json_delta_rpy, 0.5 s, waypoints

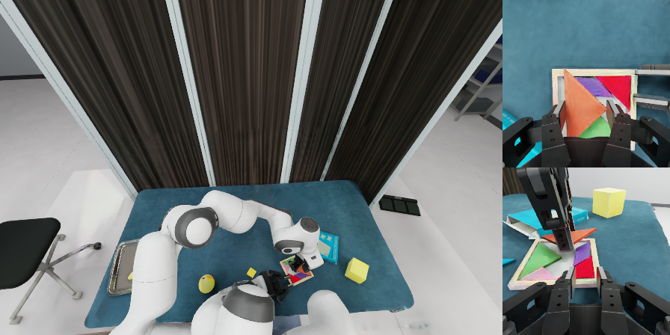R 243 -180 25, 30 -89 -35, -95 -32 0, 26. L 298 -245 46, -13 -4 -99, -37 93 1, 47. Camera -47 -15 1090, 69 -1 -72, -2 -100 -1

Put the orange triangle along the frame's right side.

{"right": {"position": {"x": -2.4, "y": 14.6, "z": -25.9}, "rotation": {"roll": 3.9, "pitch": 1.5, "yaw": 0.5}, "grip": 0.30}, "left": {"position": {"x": 1.8, "y": -10.0, "z": -6.5}, "rotation": {"roll": -1.2, "pitch": 1.5, "yaw": -0.9}, "grip": 0.39}}
